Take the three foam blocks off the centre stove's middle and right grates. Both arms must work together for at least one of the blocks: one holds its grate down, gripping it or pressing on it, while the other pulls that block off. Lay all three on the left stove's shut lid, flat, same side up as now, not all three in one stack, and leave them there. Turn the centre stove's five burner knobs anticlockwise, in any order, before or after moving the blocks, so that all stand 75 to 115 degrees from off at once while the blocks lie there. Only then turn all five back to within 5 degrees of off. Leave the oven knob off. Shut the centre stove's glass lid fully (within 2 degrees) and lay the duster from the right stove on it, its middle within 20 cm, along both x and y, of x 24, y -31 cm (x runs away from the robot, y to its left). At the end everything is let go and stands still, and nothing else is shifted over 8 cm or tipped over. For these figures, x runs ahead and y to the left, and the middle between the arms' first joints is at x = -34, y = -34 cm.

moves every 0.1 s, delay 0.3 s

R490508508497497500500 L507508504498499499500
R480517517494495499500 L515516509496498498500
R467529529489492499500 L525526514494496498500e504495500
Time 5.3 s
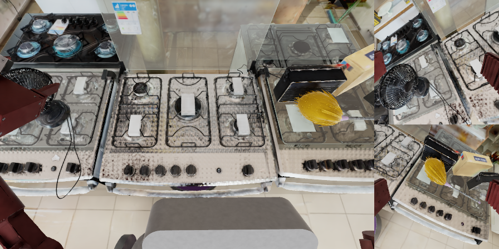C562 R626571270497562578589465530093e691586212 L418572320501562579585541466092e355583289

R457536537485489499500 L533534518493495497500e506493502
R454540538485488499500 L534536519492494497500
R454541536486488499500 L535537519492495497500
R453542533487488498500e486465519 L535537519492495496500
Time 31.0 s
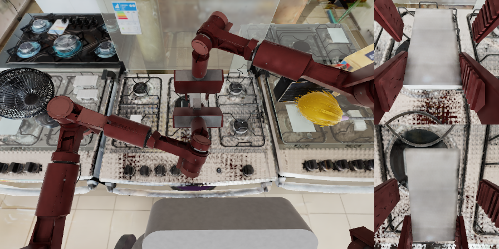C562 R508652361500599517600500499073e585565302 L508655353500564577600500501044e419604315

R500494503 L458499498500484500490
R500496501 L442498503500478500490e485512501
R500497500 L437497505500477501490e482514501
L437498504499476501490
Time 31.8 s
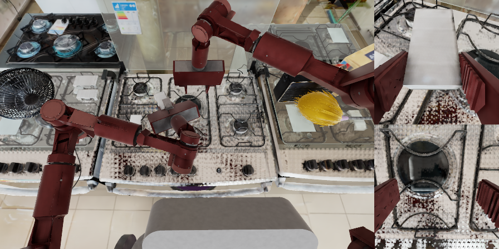C562 R508646363500599517600500499073e585566302 L471654353463564568588500548044e409609315

R500498488 L438505509500474500490e474490496
R501499478499500501500 L438504510500475500490
R501498463498500503500 L438506511500475500490
R501498451497500504500 L438507511499474500490e476493494
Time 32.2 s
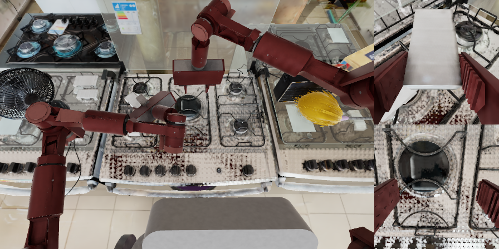C562 R508646361500599517600500500073e587566303 L445655356442564550564499577044e398609314

R498500446497500504500 L438508510499474500490e478488494
R495503444497500503500e519492496 L438506511500474501490
R487507446497499503500e506496498 L443508510500477500490
R480510449498499503500 L449511508500480500490
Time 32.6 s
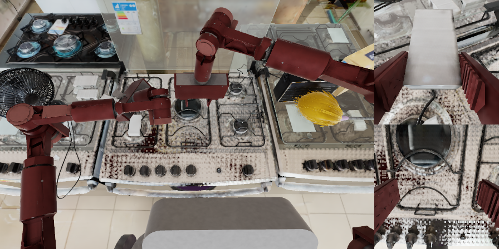C562 R507646339495599512600505499073e595561301 L415658361426564521527500596044e388608312

R471514453 L459515506500486500490e488496496
R464518455499499502500 L468519505500491500490e490495496
R460520457498499502500 L480515503500496500490
R460521457 L488512501
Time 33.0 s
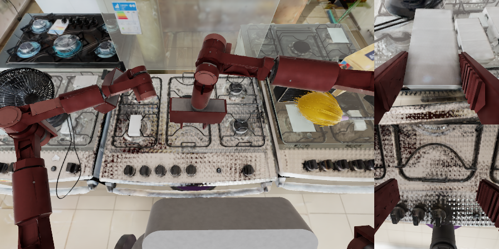C562 R500650321492599510600508499073e594560299 L397663364423564502503500600044e382608310

R460522456499499501500 L495511501
R459521456499499502500e462516498 L498510500
R468517466e470517500 L500505500500500500517e501494500
R477513474499499501500 L500501500500500500517e502490501
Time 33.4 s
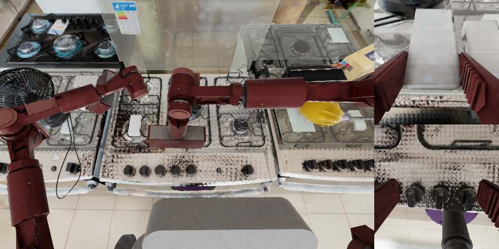C562 R483658302489599508599511499073e580562298 L391668365423564500499500600044e380607309

R488506488 L500500500500500500507
R497502497
hold
hold
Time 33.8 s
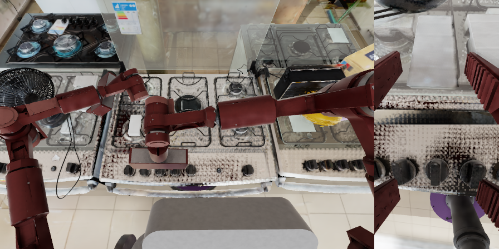C562 R473663291488599506599512501073e570566297 L391670365423564500499500600060e380607309

hold
hold
R498516504499499500464 L504494500
R496533508499499500464 L509488500
R497532505499500499478 L514480498498504499500
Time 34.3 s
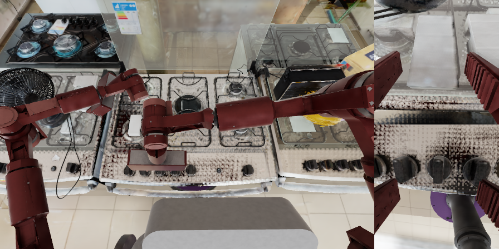C562 R472663291488599506599512500073e569567298 L391670365423564500499500600060e380606309

R498524501500500499489 L518475496495508498500
R498517501500500500493e498521509 L517473489488518494500
R498514500e500522510 L515474483482527491500e478471487
R498507499502483499482 L513474479479533489500e470470481
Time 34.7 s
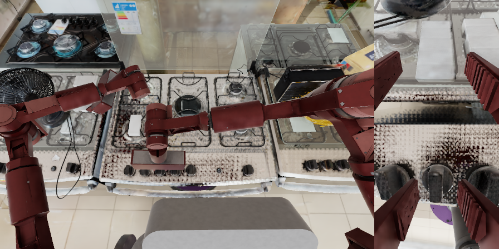C562 R471675294488599506599512500033e567573300 L396663364424565501504504600060e379602308

R500502500504466498483 L514473477477536488500
R500500500505455497493 L514476475476537489500
R500500500506447497500e503517507 L514479474476538489500
R500500500507445497500e503518508 L514484474477538490500
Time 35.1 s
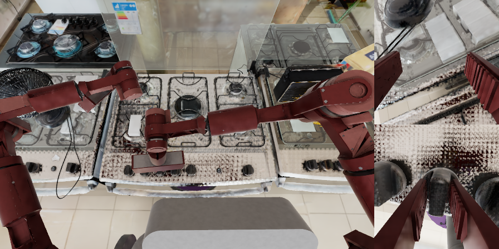C562 R471679294488599506593509535017e567580303 L404651354441580511558533574060e370592302

R500501500507446497500 L515487474478538491500
R500501500507446496506 L516492473478539492500
R500500500507445496500 L517495472478539493500
R500499500503469498515 L517499472479540493500
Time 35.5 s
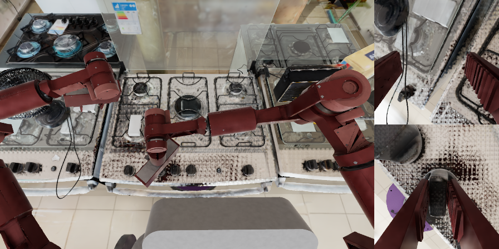C562 R471679293488599506546500589016e568584305 L410646344457590510589540523060e362590297

R500498500500494500516e502509503 L517501472480540493500
R502485499500500500506e504502502 L517503473481541494500
R503474498 L517503474482542494500
R505482499499512501500 L515506475484542493500
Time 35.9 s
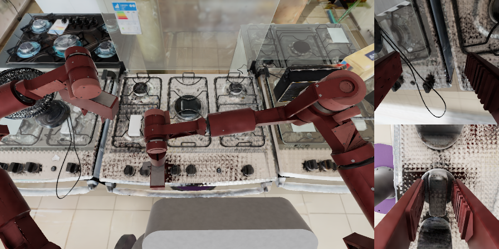C562 R472678294489599506498494600030e569586306 L418644330472596501582524449060e358592295

R508494500498523502500 L515507475484542492500
R514498500496536503500 L514509475485542492500
R517497500494547504500 L514510476486542491500
R518497501494550504500 L514512477486543491500
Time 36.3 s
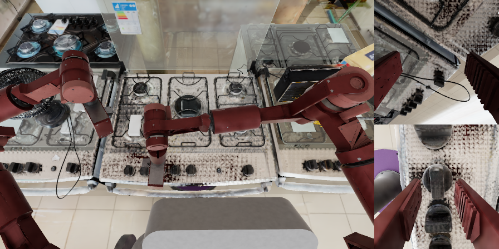C562 R475672293488599506524497597030e572584306 L424646319480598492534499406060e358597296

R519497501494551503500e517494503 L514514478487543491500
R519498500494551504500e518495503 L515517478487543490493
R519498500494550504500 L515519479487543490493
R515498500495539503500 L516522480488543490489
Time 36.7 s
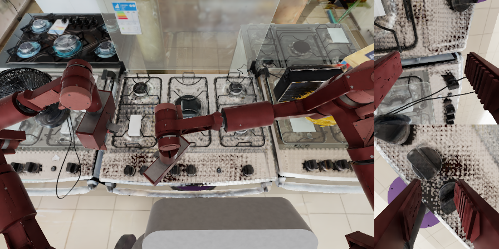C562 R482671293488599506585507552030e579581307 L429651310485597483468479408058e360606298

R511498500497528502500 L517524481489543489490
R505499500499514501500 L518526482489543488486
L517528482489543488489
L514522485492534491491e512519505
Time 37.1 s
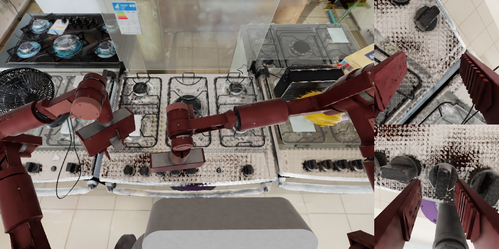C562 R487670293487599507599513503030e583579308 L435659303486596476420475445047e363615300

L511516489494524494493e510511504
L505508495497512497500
Re501505502 L501503498
Re501505502
